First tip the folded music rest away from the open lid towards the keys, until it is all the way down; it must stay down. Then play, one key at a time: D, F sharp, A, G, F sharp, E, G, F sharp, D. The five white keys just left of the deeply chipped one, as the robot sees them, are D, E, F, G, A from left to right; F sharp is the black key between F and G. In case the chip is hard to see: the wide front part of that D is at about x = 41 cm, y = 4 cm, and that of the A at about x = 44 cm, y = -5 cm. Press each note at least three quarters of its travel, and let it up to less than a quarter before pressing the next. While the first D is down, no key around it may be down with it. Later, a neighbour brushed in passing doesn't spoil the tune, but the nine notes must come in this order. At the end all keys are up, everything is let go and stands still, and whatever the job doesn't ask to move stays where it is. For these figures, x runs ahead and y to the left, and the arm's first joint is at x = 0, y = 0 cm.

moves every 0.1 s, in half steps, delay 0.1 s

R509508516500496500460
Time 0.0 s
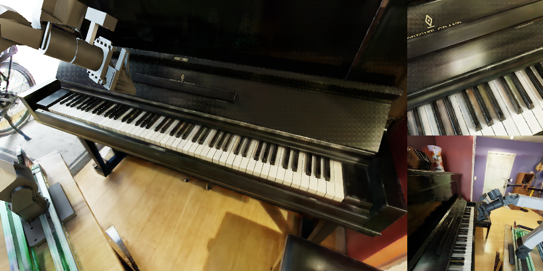C545 R448579376553565554571500430074

R517516532500492500460
R531526554502488499460
R540538572500484500462
R538536571500484500483
R539532575502482499500
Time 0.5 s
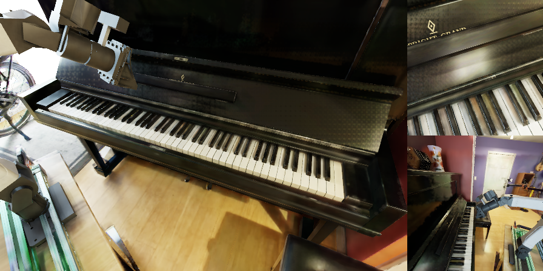C545 R452583383551565556573501432001

R541524578505480496500
R539520575505482496500
R538526577503482497500
R539532579501480497500
R536530572501482497500
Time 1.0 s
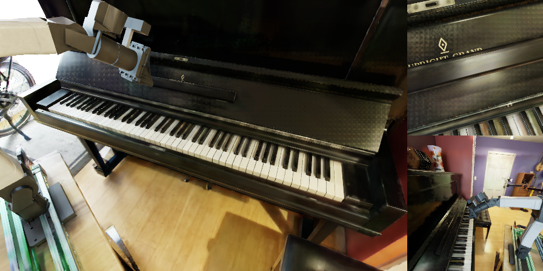C545 R461588395547564561579501439000

R537534574502480499500
R535538574502480499500
R534534572502482499500
R532540573502480499500
R533542575500480500500
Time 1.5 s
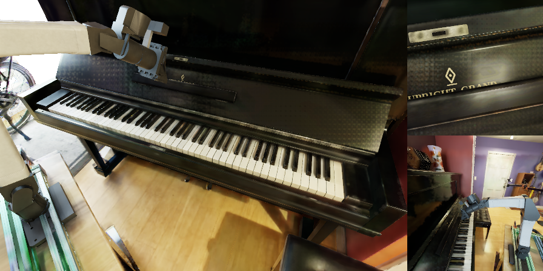C545 R469593408542562566584501446000

R531540570500482500500
R530546572500480500500
R528550573498480501500
R525548567498480501500
R521552563498482501500
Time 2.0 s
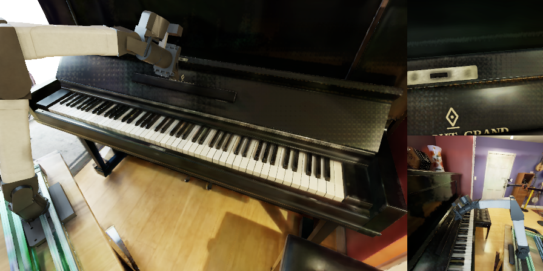C545 R477598422537560571589501454000

R516556554497482503500
R507548538497486503500
R504546531495490504500
R500546526493492505500
R501542530495494504500
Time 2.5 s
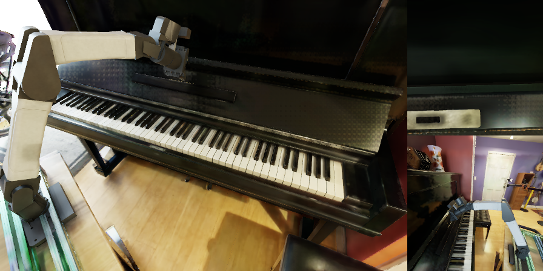C545 R482602430533559574591500459000

R497548525493494505500
R495556519492496507500
R497556519492496507500
R496550512492496507500
R496548510492498507500
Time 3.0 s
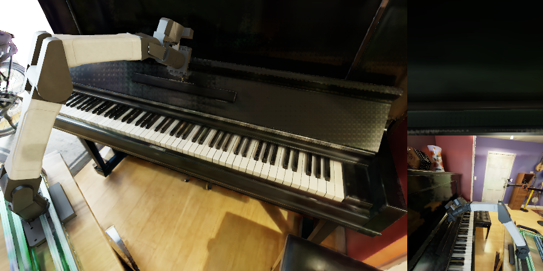C545 R484604434533558575592500460000

R497552514494498507500
R498552516493498505500
R499556520495498504500
R501560523495498504500
R502560525495498504500
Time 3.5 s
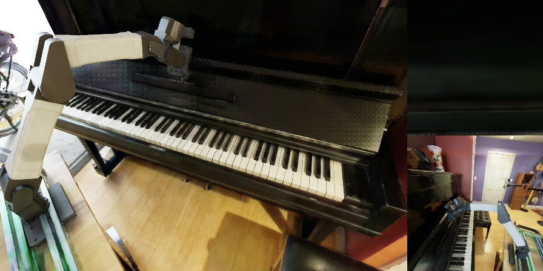C545 R484604434532560574592500460000

R502560525495498504500
R502560525
R502560525
R502560525
R502560525
